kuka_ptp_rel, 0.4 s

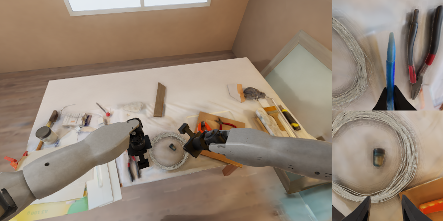R joints -53 -46 92 104 -74 -38 -19, 492 -43 96, 31 38 -87, 76 -65 -2, 38. L joints 36 48 -68 -101 -42 -21 77, 468 177 80, -1 1 -100, -31 95 1, 8. Torso joints -53. Base. Head 0 53. Camera 159 63 816, 60 -1 -80, -2 -100 0

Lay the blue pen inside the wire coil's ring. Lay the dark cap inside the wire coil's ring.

R: PTP_REL {A1 -3.51, A2 -10.29, A3 3.07, A4 5.05, A5 10.96, A6 1.32, A7 14.95}
R: GRIP(39.4)
L: PTP_REL {A1 2.55, A2 -10.45, A3 -1.16, A4 6.39, A5 -0.91, A6 3.01, A7 2.95}
L: GRIP(0.0)
SET_base({forward 0.0, left 0.0, turn_left 0.06})
